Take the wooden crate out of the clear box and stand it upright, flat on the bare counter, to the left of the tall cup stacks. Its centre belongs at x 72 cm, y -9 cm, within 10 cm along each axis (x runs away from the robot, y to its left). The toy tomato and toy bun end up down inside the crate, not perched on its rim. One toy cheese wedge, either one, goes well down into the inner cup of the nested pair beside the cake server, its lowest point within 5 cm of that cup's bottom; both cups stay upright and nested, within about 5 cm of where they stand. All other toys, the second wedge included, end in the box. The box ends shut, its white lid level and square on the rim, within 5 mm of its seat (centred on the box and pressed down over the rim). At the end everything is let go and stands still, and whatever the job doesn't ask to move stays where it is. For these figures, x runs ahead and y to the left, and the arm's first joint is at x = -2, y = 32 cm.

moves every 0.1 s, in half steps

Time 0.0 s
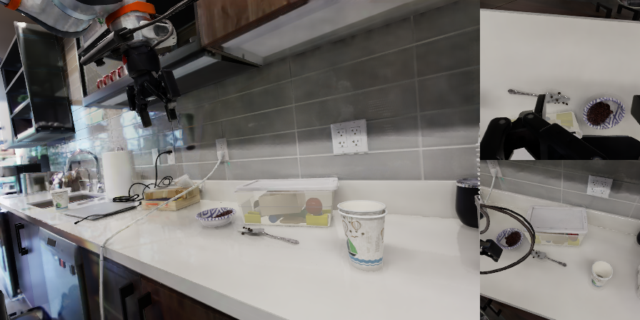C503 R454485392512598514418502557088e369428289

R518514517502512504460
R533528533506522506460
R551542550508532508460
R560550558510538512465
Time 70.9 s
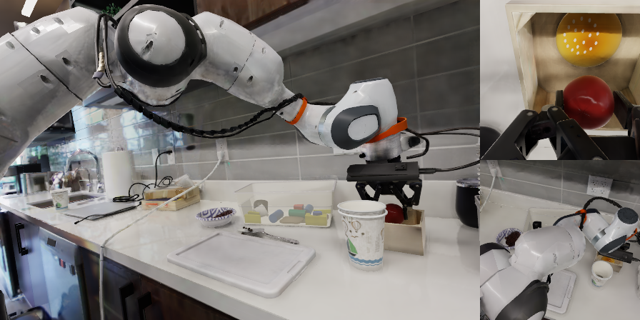C503 R591556403523595521424504565054e467464352

R500524504
R502524504
R502524504
R502524504
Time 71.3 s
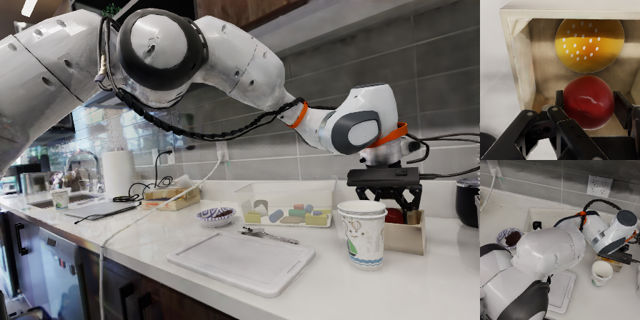C503 R590558404522595521424504565054e467465353

R502518504
R502512504
R504508504
R504504504
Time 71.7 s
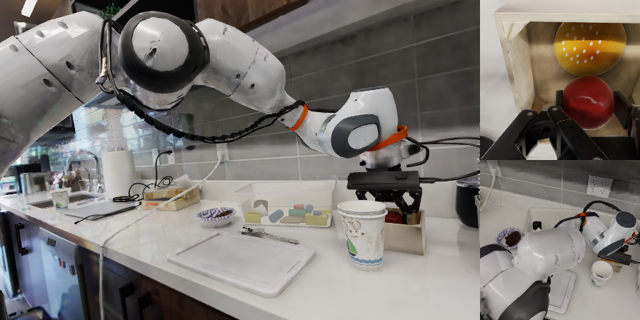C503 R590560404523595521424504565054e467465353

R502504502
R504502500
hold
hold
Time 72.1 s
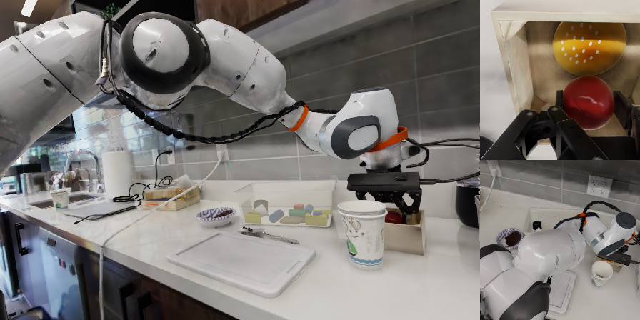C503 R590560404523595522424503564054e467466353

hold
hold
hold
hold
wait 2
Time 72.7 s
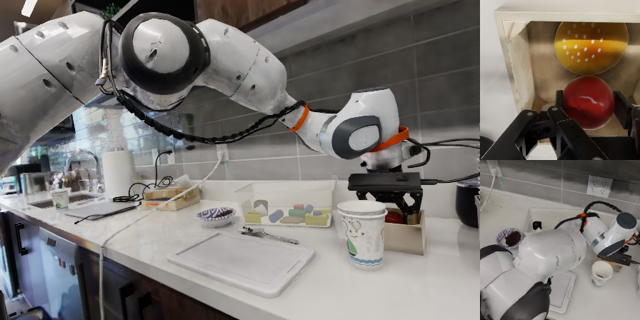C503 R591560404523595522424503564054e468466352

hold
hold
hold
hold
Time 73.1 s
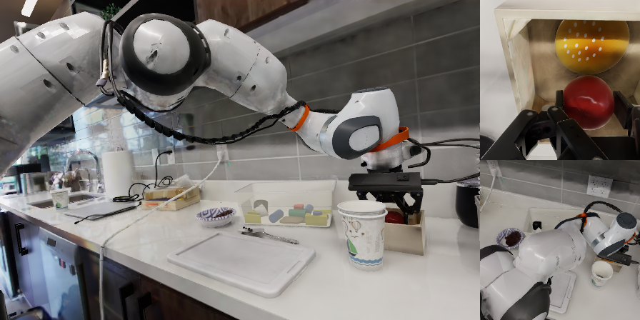C503 R591560404523595522424503564054e468466352

R498500500498500500514
R498500500498500500509
R498500500498500500509
hold
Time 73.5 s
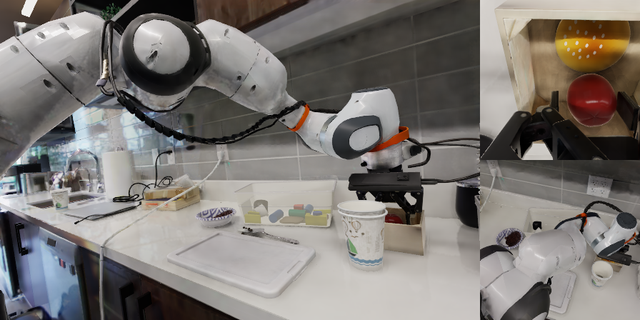C503 R591560404523595522424503564062e468466352

hold
hold
hold
hold
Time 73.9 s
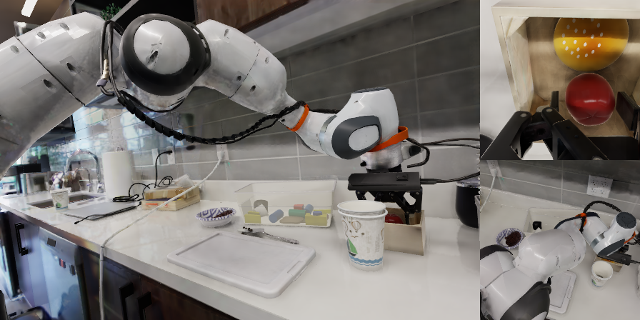C503 R591560404523595522423504564062e467466352

R498502496
R498502496
R498502496
R492476490
R486448484
R477424481498502502460
R467406481498504504460
R452400485496516508460
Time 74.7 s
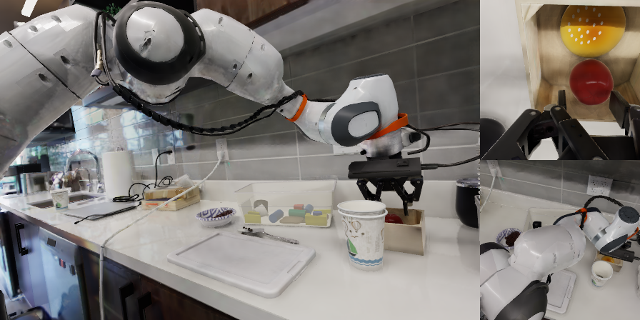C503 R592551403524594522424505565044e466461352

R442402490494528510469
R434408498494536514478
R428416504492542514488
R422428512492546514500
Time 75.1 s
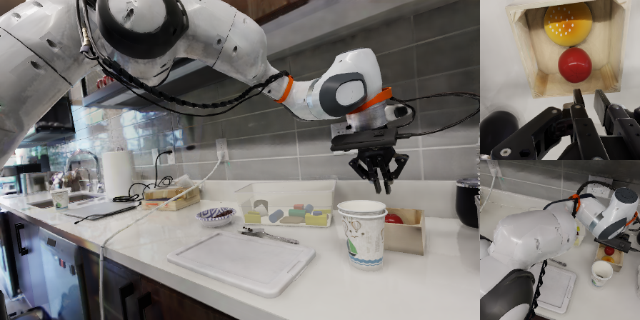C503 R586537405524596515435504576017e460453354

R417438518492548514500
R411456525492548514500
R409468531492546514500
R407484535492544514500
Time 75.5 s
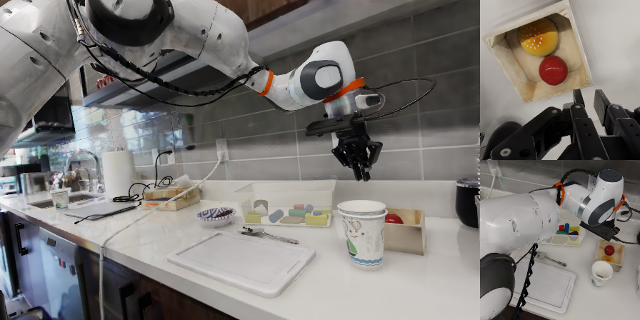C503 R576530411521598506453504588017e453447359

R409492537494542512500
R409498539494540512500
R411500537494540512500
R411500537494540512500
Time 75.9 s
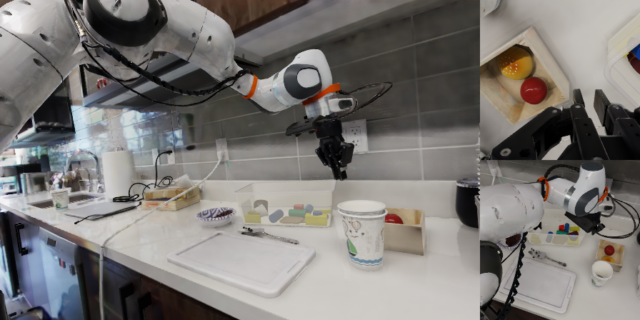C503 R565530420517599500471505595017e448445364

R411498537492542512500
R413498539492542510500
R413498539492542510500
R417496541492540510500
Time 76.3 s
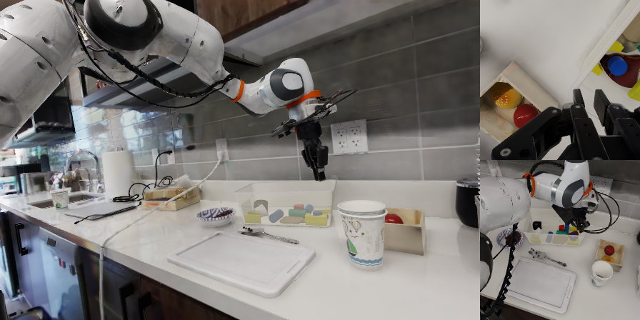C503 R553530429512599493490508599017e444445368

R419496542492540510500
R423494544492540510500
R427494546492542510500
R429496548492542510500
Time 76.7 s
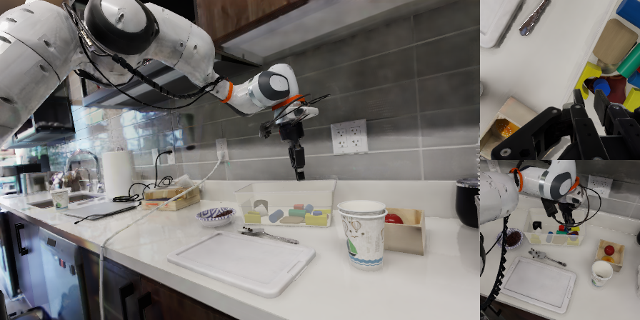C503 R540529436505599488508511599017e441445372

R432500552492540510500
R434504556492540510500
R434508560494540510500
R432510562494542510500
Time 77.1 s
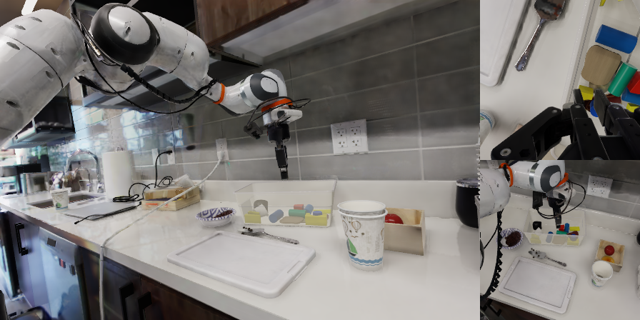C503 R530529444499599484526516595017e439448377

R432510562494542510500
R434518562494546512500
R436528560494548512500
R446548552494540512500
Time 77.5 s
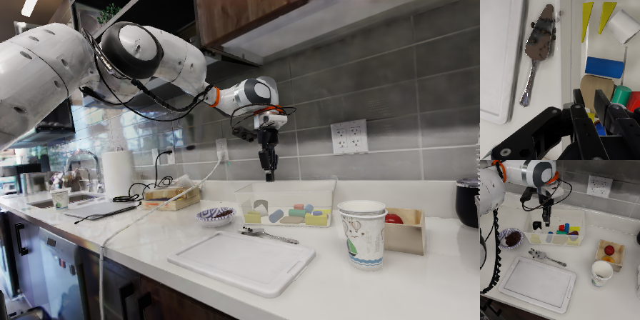C503 R519532452491598481545521587017e439453382

R455564547492532510500
R471552531494520508500
R481554523494516506500
R487550518496512506500
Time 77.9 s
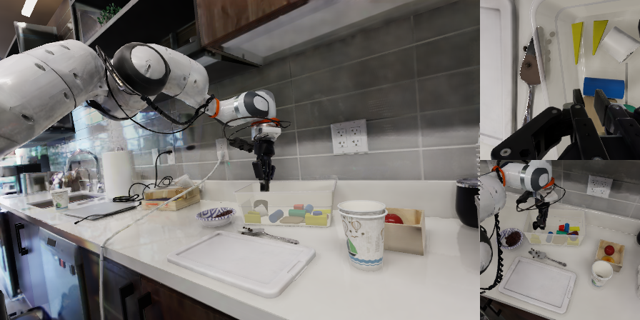C503 R515540456487597478553526581017e440461386

R490548514496512506500
R490536512498510506500
R492532510500508506500
R492526510500508506500
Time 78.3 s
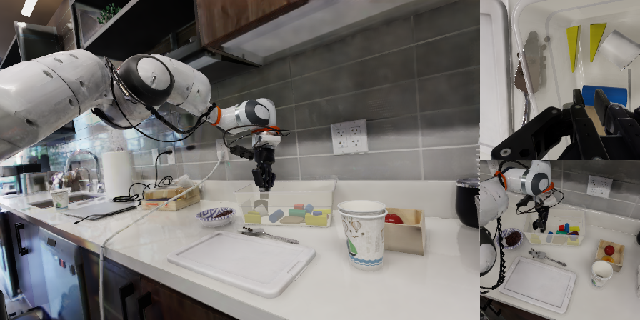C503 R514547457486596475554528579017e441465387

R492524508500508508500
R492522508502508508500
R494522506502508506500
R494522506502508506500
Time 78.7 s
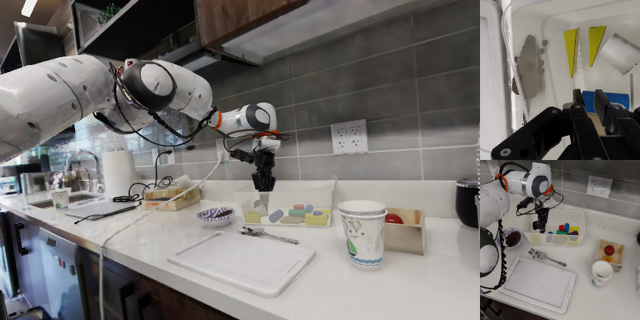C503 R514550457485596474555530578017e442468388

R494520506502508506500
R496518508502508506500
R496512508502508506500
R496508506504506506500
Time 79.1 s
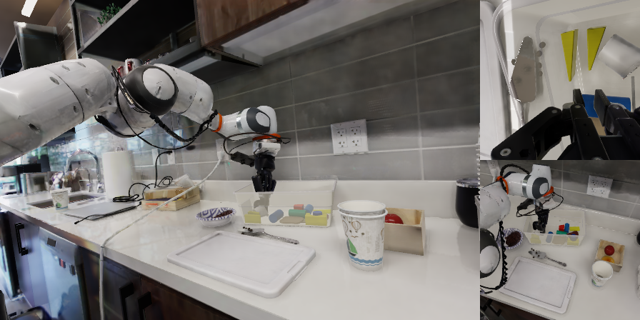C503 R514552458485595474556530577017e442470389

R496504506504506506500
R496500504504506506500
R496500506504506506500
R494500504504506506500
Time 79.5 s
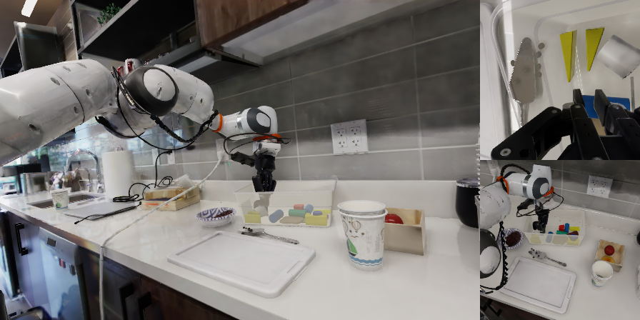C503 R514552458484595474557530577017e443471389

R496502504502504506500
R496502502
R498502504e504504500
R498502504
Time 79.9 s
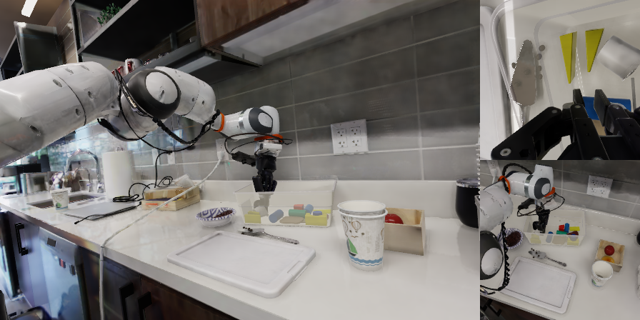C503 R513553458482595475557531576018e444472388

R498500504e498496500
hold
Re496490498
Re496488498
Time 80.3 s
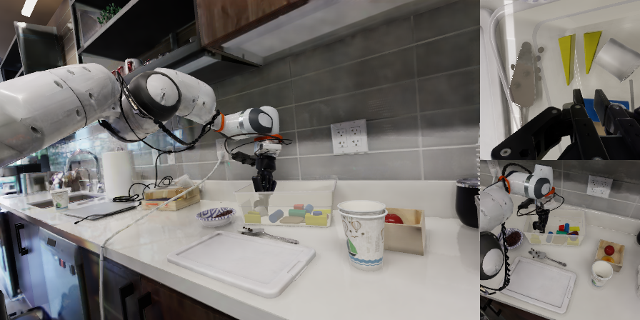C503 R513553459482595475557531576018e444473389

Re496488498
Re496488498
Re496488500
Re494488500
Re494488500
R498514498e494492502
R500530500e496498504
R500544502
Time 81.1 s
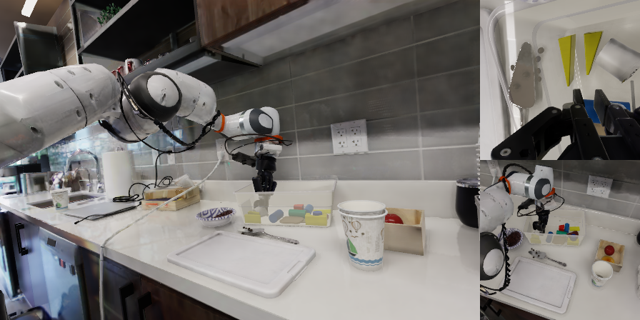C503 R513554458481595475557532576018e444474389

R500552504e496506506
R502542506e496502504
R504534508e494494502
R504524506504500496500
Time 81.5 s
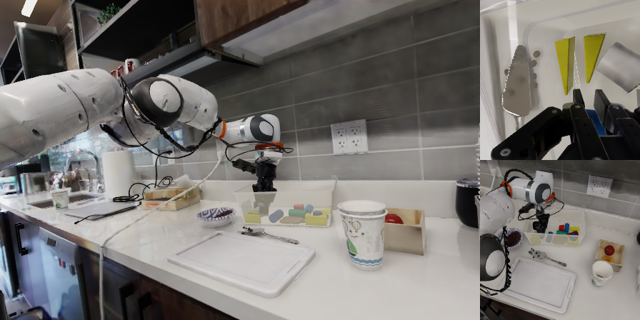C503 R512560458480594474556533576018e445476389

R498516508504500496500e488478502
R494510508
R486508510
R482504511
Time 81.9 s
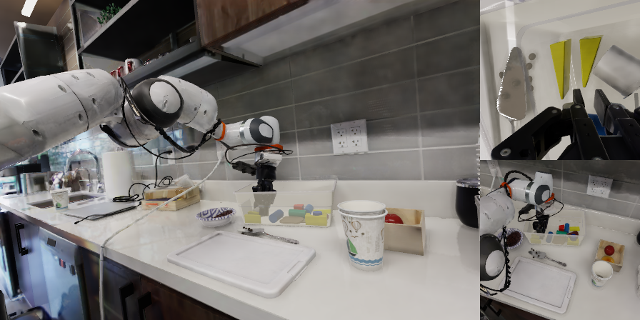C503 R512561459481595474557532576018e444477390

R478502511
R478500511
R482500505
R488500502
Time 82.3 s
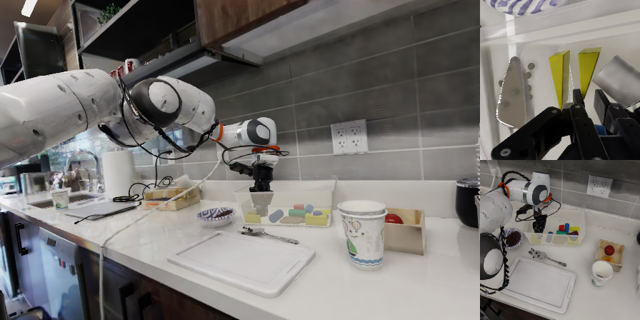C503 R510562460481595474556532576018e443476390

R492500500
R494498498
R494498498
R494498500
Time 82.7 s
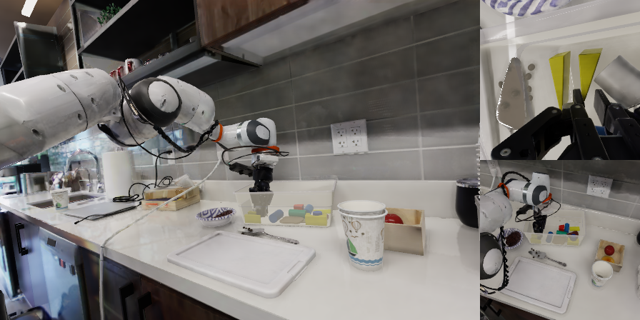C503 R510562461482595474557532576018e443475390

R494496500
R490498496
R488506490
R490514486
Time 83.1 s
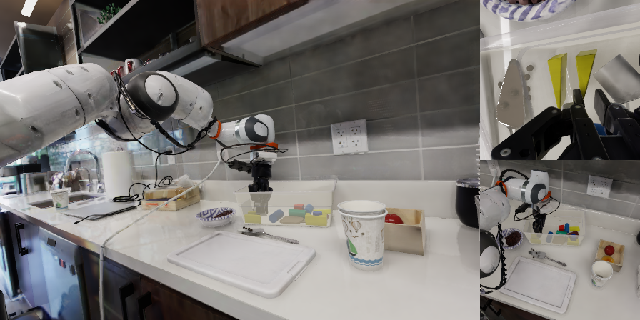C503 R509560462483596476557529577018e442472390

R494518486
R498516490
R502508494
hold
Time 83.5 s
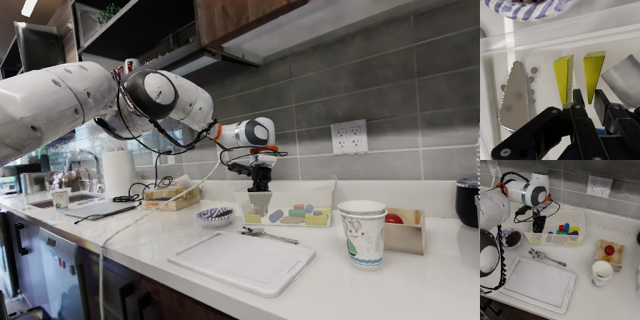C503 R508562460481595475557531576018e442472390

R504498502
R504498502
R504498502502500500482
R504498502500500500482
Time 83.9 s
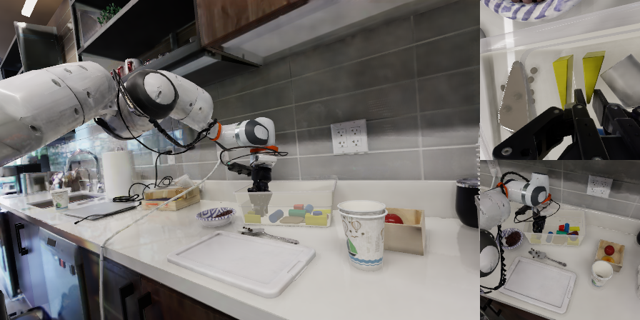C503 R508562460481595476557531576010e442472390

R504498502500500500485
R502500500500500500495
R502500502500500500495
R502500502500500500495
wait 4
R500474498
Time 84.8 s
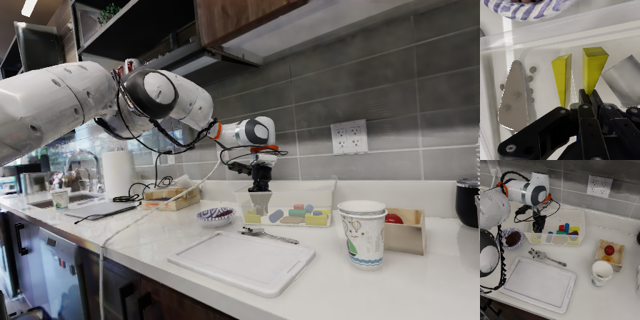C503 R509561460482595476557530576005e442471390

R500448498502500498495
R500422496
R496404494
R496396488500498498495
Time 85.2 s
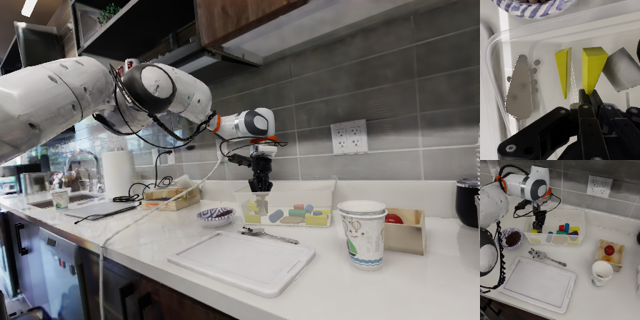C503 R510552461483596478558528577005e441468389

R500398484500498494495
R507404476500498490495
R509408468498496488495
R511414456496496486495
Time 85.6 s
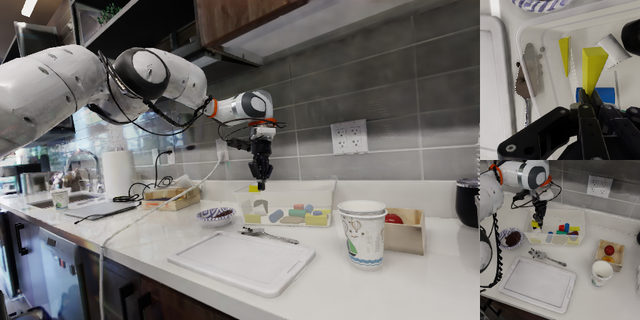C503 R513537461488597481560522577005e439461387

R514418450496496486495
R518428439496496484495
R524438431498494484495
R528456419496494484495
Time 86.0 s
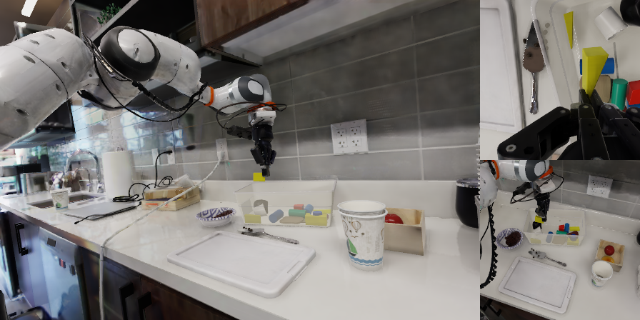C503 R518526455496598480562518577005e436452383

R529470409494494484495
R527486405494494486495
R525496403494492486495
R523502403494492488495
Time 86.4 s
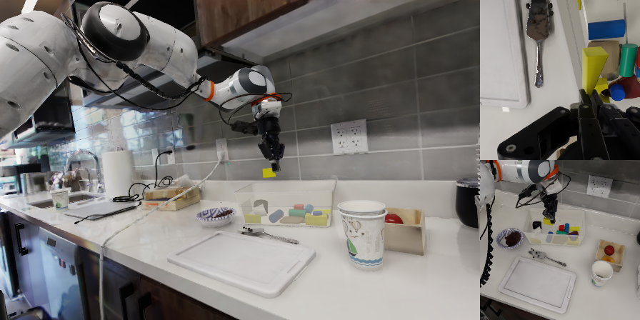C503 R526522443504597478564514576005e434444378

R521504403494492488495
R519504403494492488495
R519504405494490488495
R517504404494490488495
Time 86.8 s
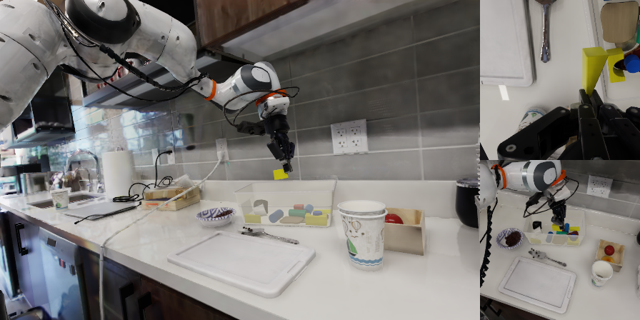C503 R533522430511596475565512575005e432439373

R517504406494490488495
R517504408494490488495
R517504410494490488495
R517504412494490488495
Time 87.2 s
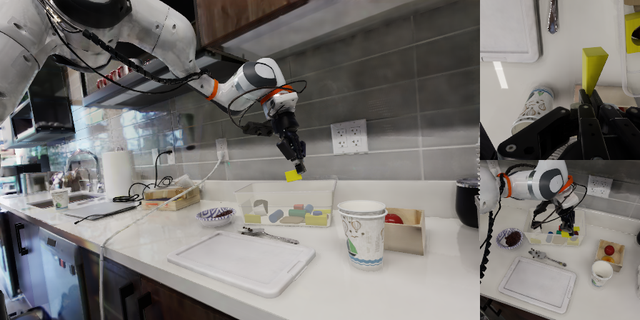C503 R540522417517595472566510575005e430434369

R517504412494488488495
R519504415494488488495
R519504415496488488495
R519504417496488488495
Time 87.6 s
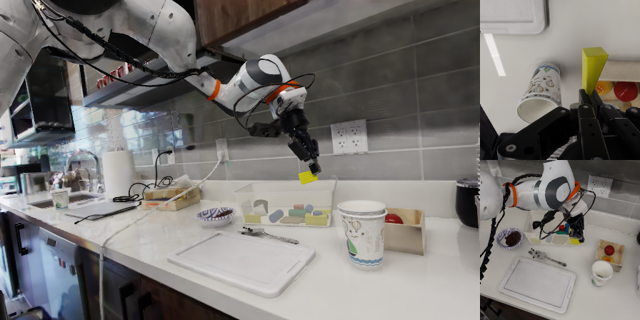C503 R546522404524592470566507575005e429431365

R519504417496490488495
R519506417496490488495
R518506419496490488495
R518508419496490488495
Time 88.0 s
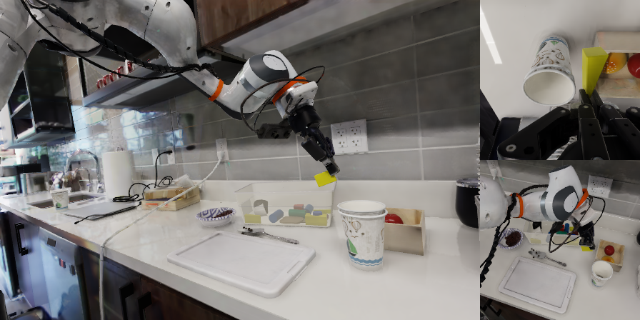C503 R553521391531589467566505575005e429429361

R518508421496490488495
R506508448498490492495
R503508454498492492495
R503508460498492494495
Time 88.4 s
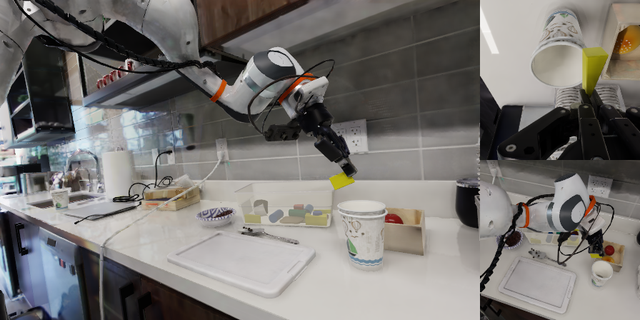C503 R558521381536587466566503575005e429428358

R503508460498492492495
R499508472500492494495
R497508476500492496495
R495508480500492496495
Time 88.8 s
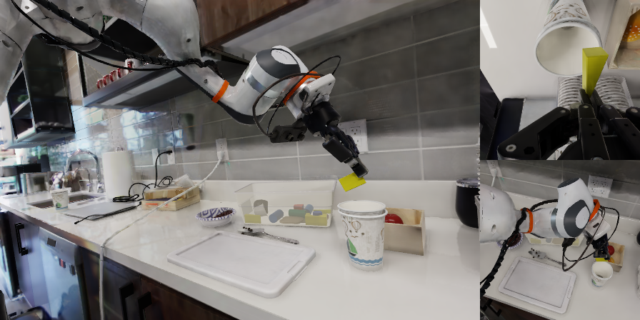C503 R561521376538586465565502576005e430427357

R495508482500492496495
R492508484500492496495
R490508486500492496495
R490508488500494496495
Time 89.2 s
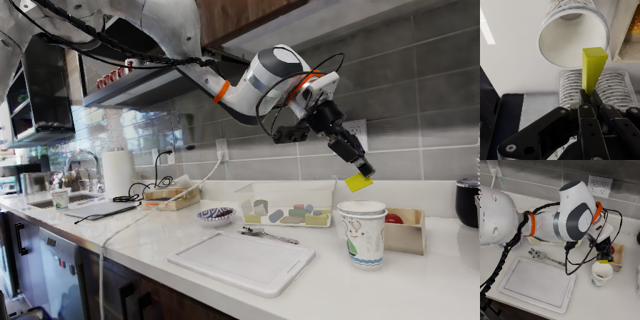C503 R562521373540585465565501576005e430427356

R490508488500494496495
R490510490500494498495
R488510494500492498495
R486510500500492498495
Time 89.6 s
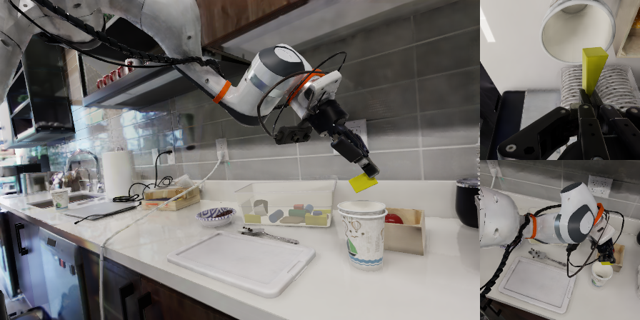C503 R563521371541584464565501576005e430427356

R484510502502492500495
R484510504502492500495
R484510506502492500495
R484510506502492500495
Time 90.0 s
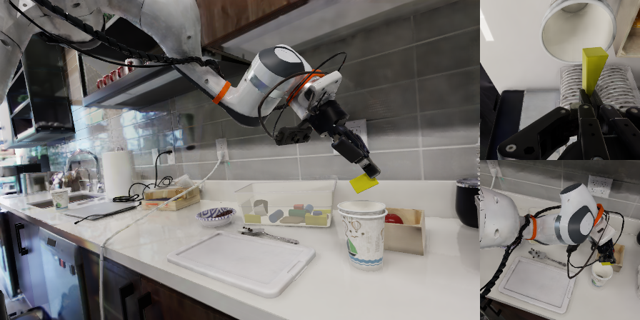C503 R563521370542584464564500576005e430427356

R484508506502494500495
R486504506
R490502506
R494500506
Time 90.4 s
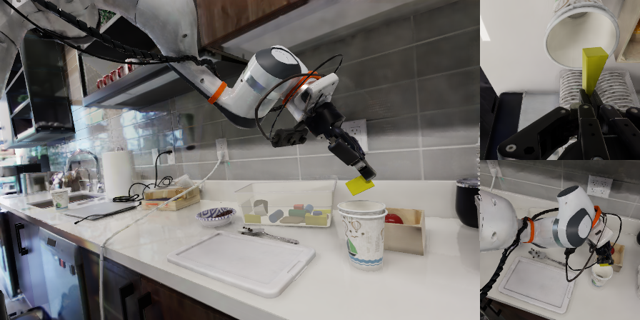C503 R561522371542584466563500578005e429426354

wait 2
R504502498
R504502498
R504502498
R504502498
R504502498
R504502498
R504502498
R504502500
R504502500
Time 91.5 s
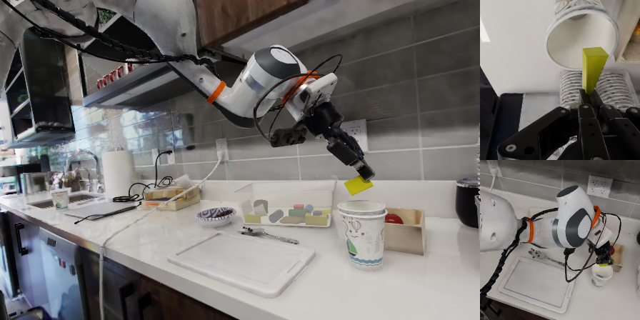C503 R561522371542584466563500578005e429425354

R504500502
R504500502
R504498502
R504498502
R504496502
R504496502
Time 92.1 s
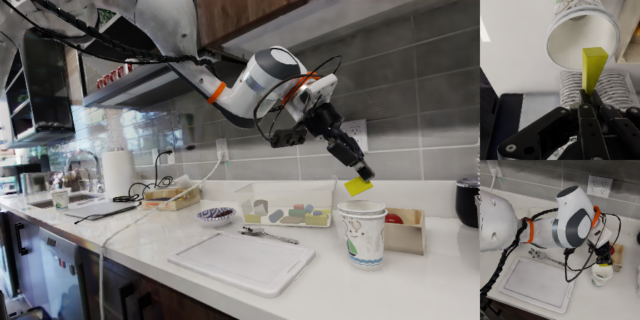C503 R561522371542584466563500578005e429426354

R504498500
hold
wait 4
R498524500494500496495
R496550498490500490495
